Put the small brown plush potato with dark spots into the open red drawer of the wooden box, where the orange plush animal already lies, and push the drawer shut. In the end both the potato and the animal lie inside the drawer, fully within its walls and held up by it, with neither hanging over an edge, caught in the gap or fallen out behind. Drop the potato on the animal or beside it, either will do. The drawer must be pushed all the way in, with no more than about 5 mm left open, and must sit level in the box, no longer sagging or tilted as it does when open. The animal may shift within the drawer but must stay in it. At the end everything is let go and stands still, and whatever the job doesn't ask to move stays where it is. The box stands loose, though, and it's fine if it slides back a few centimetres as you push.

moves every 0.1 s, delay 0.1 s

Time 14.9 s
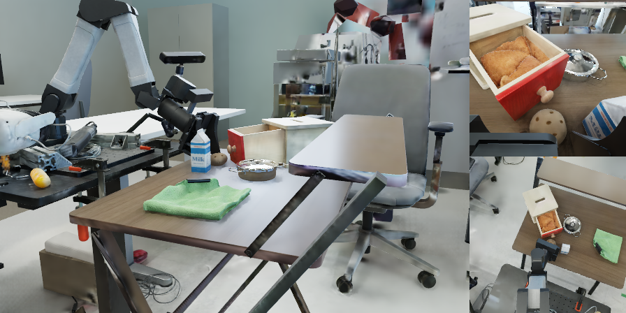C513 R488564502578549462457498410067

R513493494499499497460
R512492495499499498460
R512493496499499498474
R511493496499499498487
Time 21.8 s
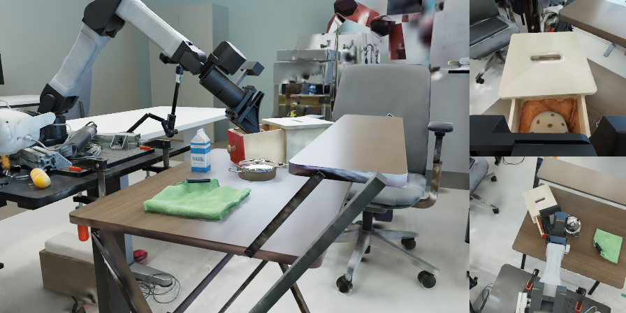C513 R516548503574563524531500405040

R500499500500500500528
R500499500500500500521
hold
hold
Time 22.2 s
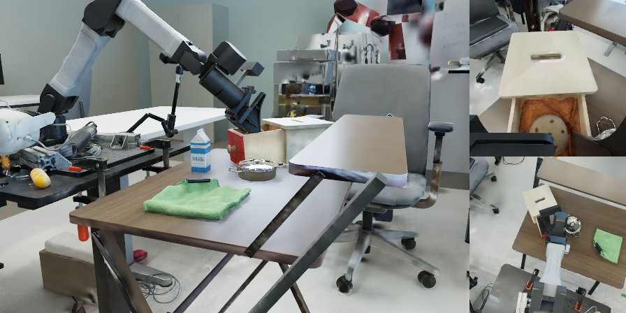C513 R515548504574563524531500405068

hold
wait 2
R501483500
R501467500
R491454494498500501500
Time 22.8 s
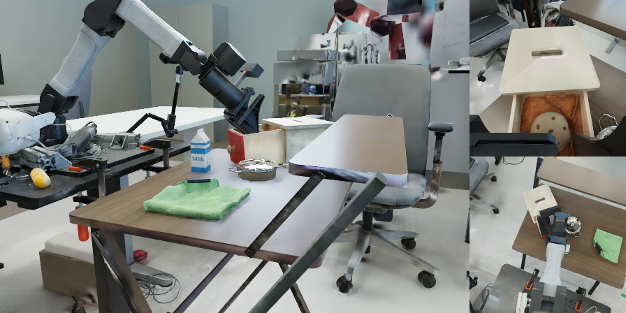C513 R513549504571566524531502405067

R482442488496500501500
R474447483494500501488
R474456478493501500488
R475470478493501500500
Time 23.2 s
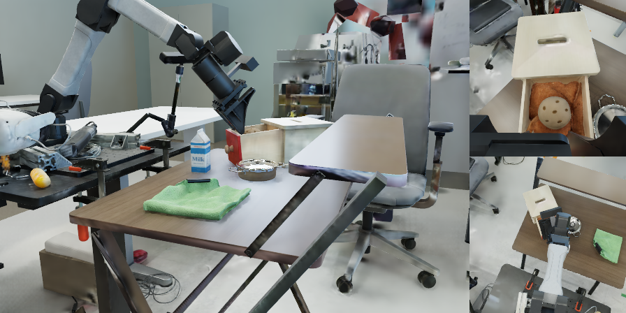C513 R504543502562574525531506405055

R478493485493500502500
R482509490493500504500
R487515493494500505500
R491513493494500504500
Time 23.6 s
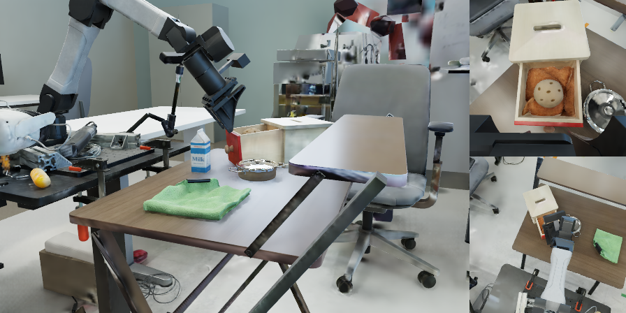C513 R497543498558578522531503405055

R494508495495500503500
R496513497497500502500
R499515498
R500517499
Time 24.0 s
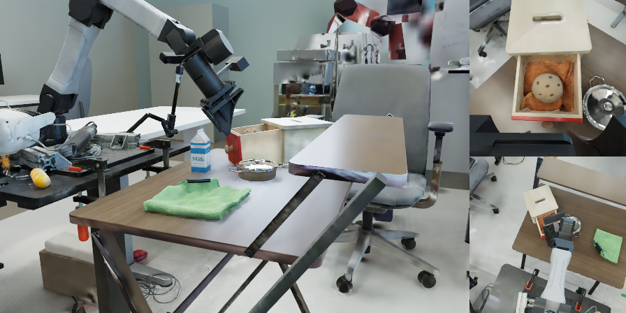C513 R496545497557580520532501405055

R500516499
R500515500
R501514500
R501514500
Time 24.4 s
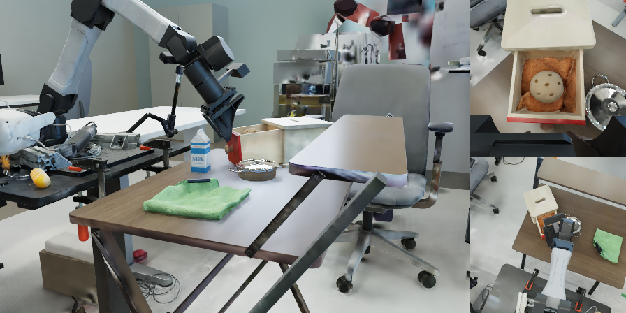C513 R496548497557580520532501405055

R501513500
R500510501
R500507501
R500505501
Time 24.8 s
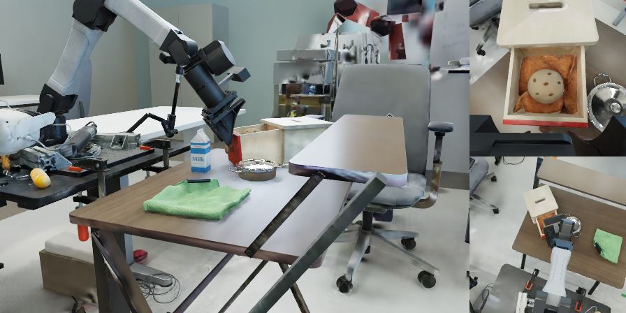C513 R496550497556580520532501405055

R500505501
R500505501
R500505501
R499504500
R499503500
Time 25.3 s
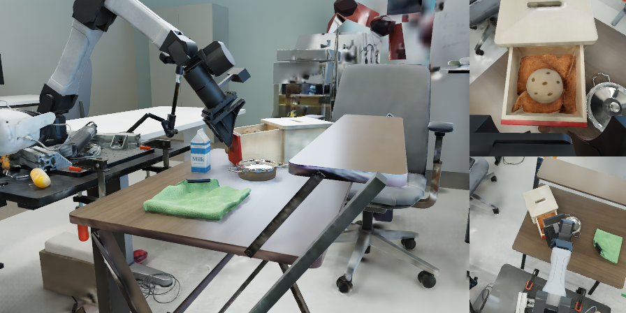C513 R496551496556580519531501405055

hold
hold
hold
hold
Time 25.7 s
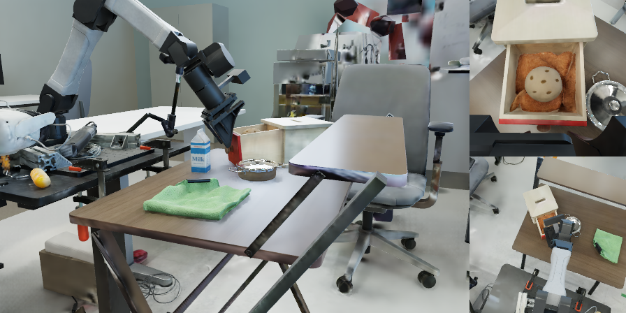C513 R496552496556581518531500405055

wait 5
R508500505
R516500509501501498500
R529498512502501492500
R541490510504502486500
R546485510505502482500
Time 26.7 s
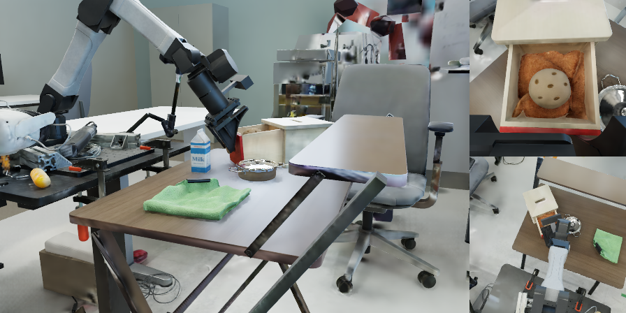C513 R500555499558579519531500405055

R548485514507501481500
R548485517508501481500
R545486518509501483500
R532488514508500489500
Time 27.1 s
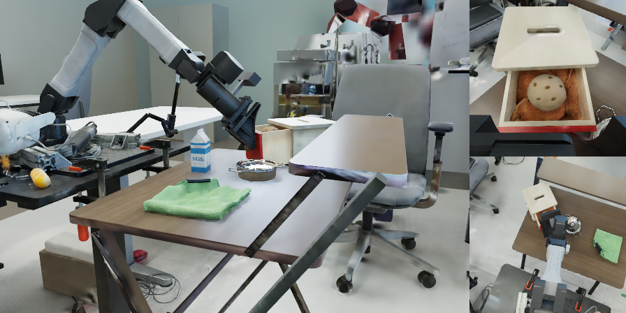C513 R514554502574565520529496404055

R529488512507500491500
R530485511506499490500
R533483511505499489500
R525484509504499492500
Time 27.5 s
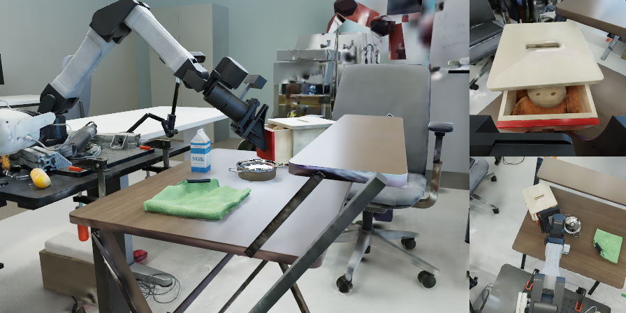C513 R521555505579557522528499404055

R522484507503499494500
R521485507502499495500
R522484507502499496500
R520485506501499496500
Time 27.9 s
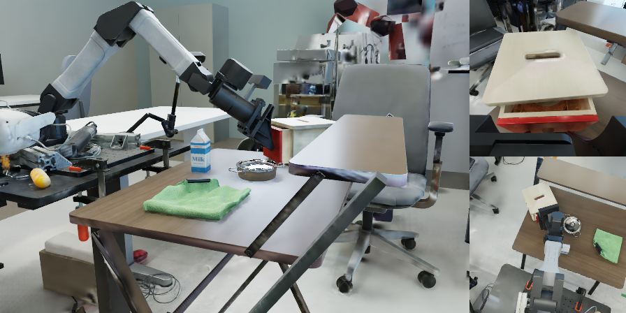C513 R526555506581554523528500404055

R518485505501500496500
R517485505501500497500
R518485505501500497500
R517485505501500497500
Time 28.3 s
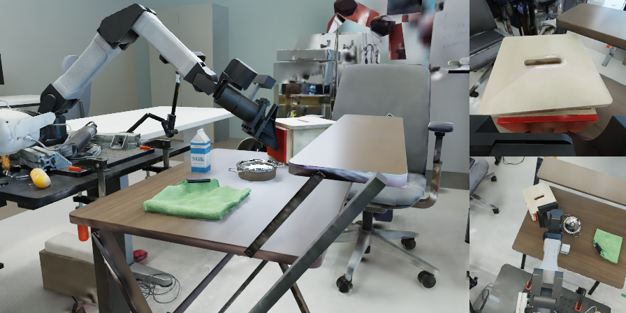C513 R528555507581554523528500404055

R514485504501500497500
R512485503501500497500
R511486502501500497500
R510485502501500497500
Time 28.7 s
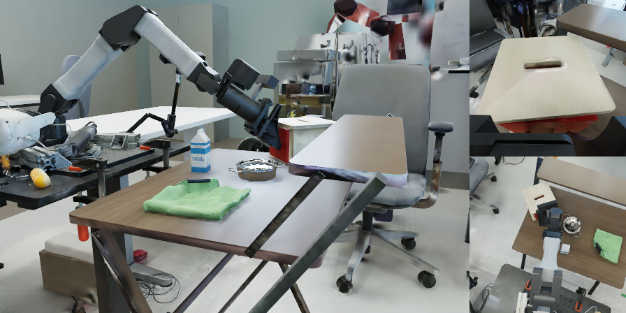C513 R530555508581554523528500404055

R510485502501500497500
R510486502501500497500
R509486502501500496500
R507488501500500497500
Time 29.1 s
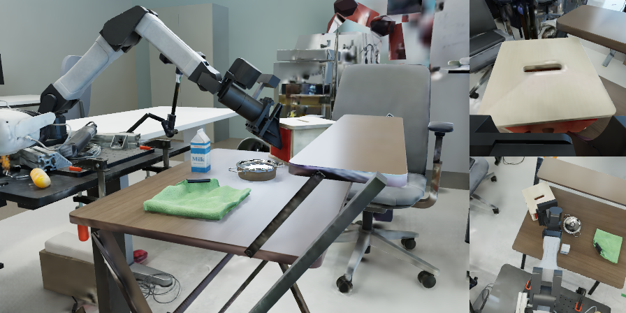C513 R531554508581554524528500404055

R504491500
R504491500
R504492500
R504492500
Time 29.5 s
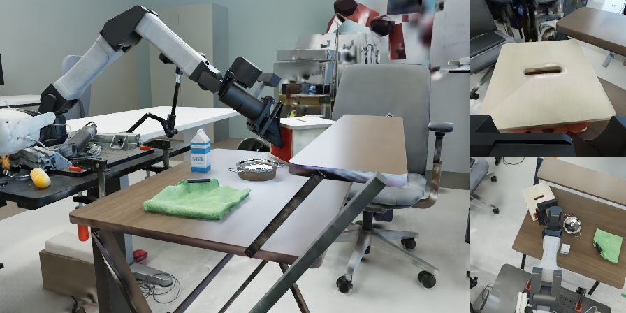C513 R531554508581554524528501404055

R490492496
R476491491
R463487488500500498513
R455483487500499501514
R458482483500499501506
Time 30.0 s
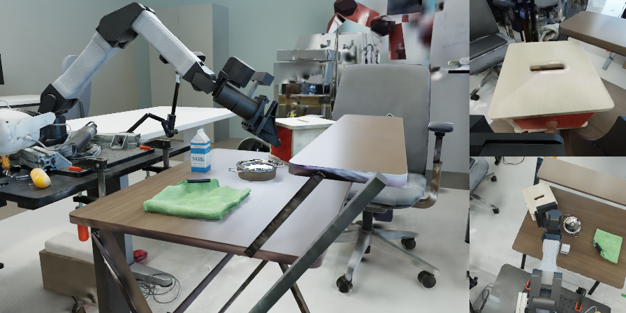C513 R527552509582551524528500404066

R463486482
R470495487
R466493489499499503508
R460487489499499503508
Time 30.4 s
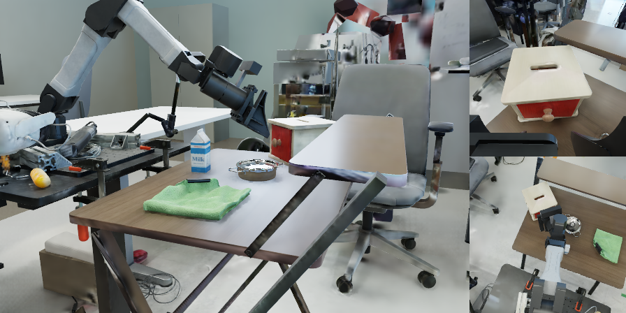C513 R521546505583550524528501404069

R465488488
R475491489
R480502493
R479510496499499504500
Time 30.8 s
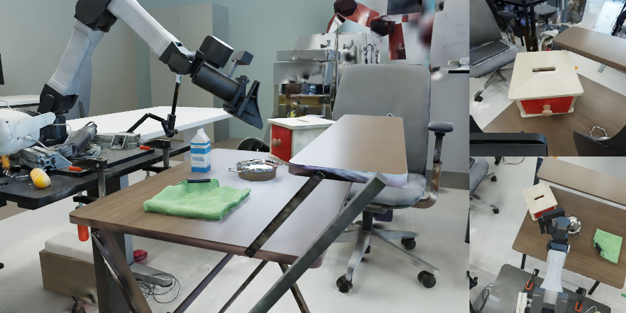C513 R517540503584548524528500404075

R480511496499499504500
R484508495499500504500
R490503496
R496499498
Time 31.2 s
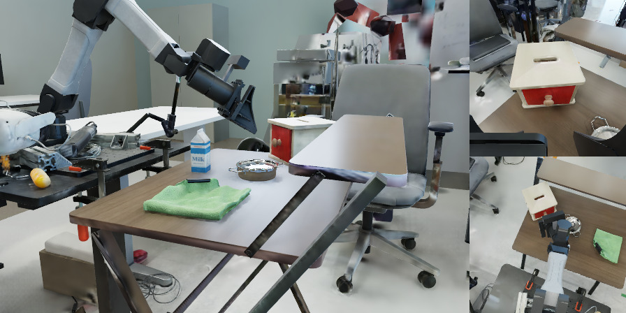C513 R512543502582552524528501404075

R498498500
hold
R499502500
R499503500
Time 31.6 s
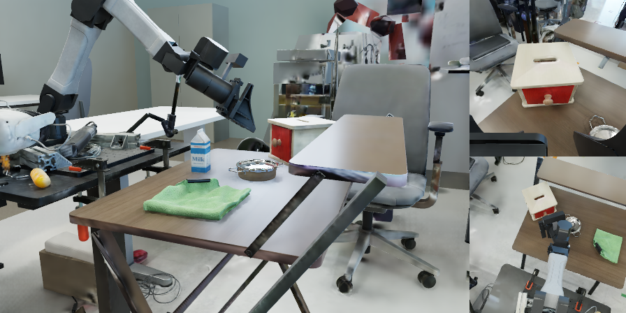C513 R512542502582551524528500404075

R499502500
R500502500
hold
hold
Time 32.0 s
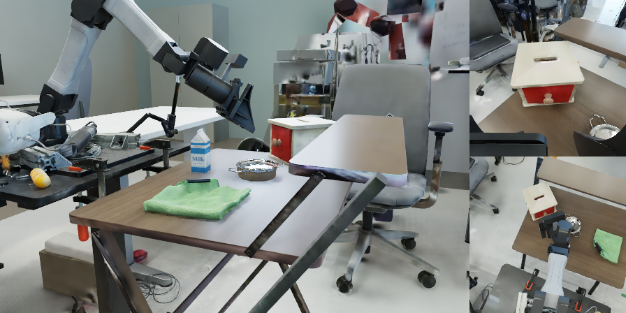C513 R511542502582552524528500404075

hold
hold
hold
hold
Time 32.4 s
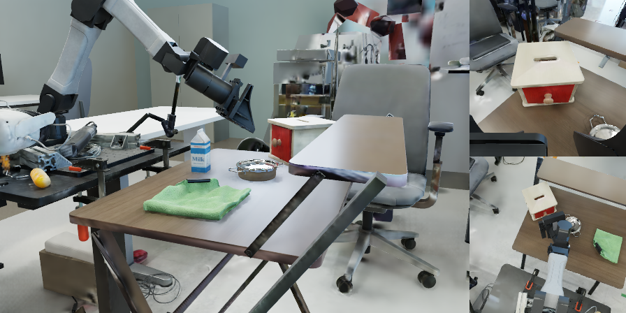C513 R511542502582552524528500404075

hold
hold
hold
hold
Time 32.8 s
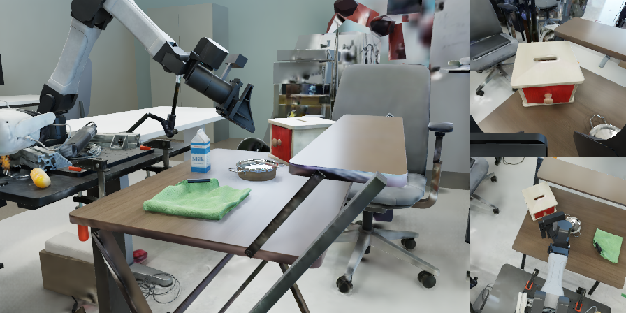C513 R511542502582552524528500404075

done
